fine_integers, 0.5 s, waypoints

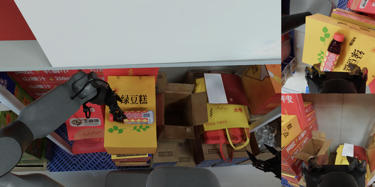R 294 -455 42, 76 31 -57, 36 -93 -3, 89. L 424 129 93, 5 -42 -90, 93 34 -11, 89. Camera 33 57 1077, 43 0 -90, 4 -100 2
29401,-45533,4233,-25782,-4640,-13497,8940,42433,12878,9278,15868,23227,-4720,8864

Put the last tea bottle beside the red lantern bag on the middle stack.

29401,-45533,4233,-25782,-4640,-13497,8940,41542,9134,8616,21395,23001,-252,8936
